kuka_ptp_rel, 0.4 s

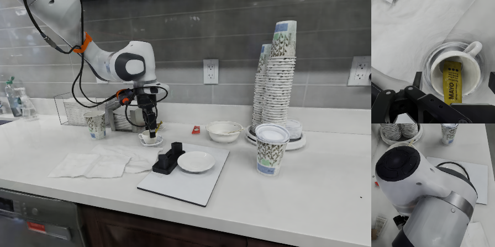R joints 5 25 -5 -110 2 135 31, 628 -2 46, 0 -1 -100, 52 85 -1, 88. Camera 130 -571 356, 74 58 -34, 60 -80 -3

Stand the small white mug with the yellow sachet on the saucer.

PTP_REL {A1 0.02, A2 0.26, A3 -0.03, A4 0.13, A5 0.03, A6 0.14, A7 -0.03}
